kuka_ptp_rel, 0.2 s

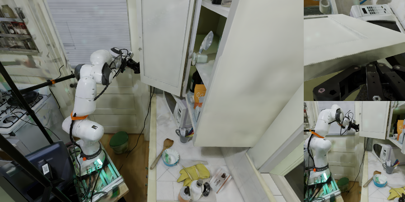R joints 33 28 16 -79 -69 76 30, 609 256 420, 40 -83 -39, -10 38 -92, 0. Camera -10 -688 1025, 46 62 -63, 80 -60 0

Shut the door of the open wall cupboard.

PTP_REL {A1 -0.25, A2 -2.88, A3 -0.24, A4 -3.45, A5 3.13, A6 -1.92, A7 2.61}
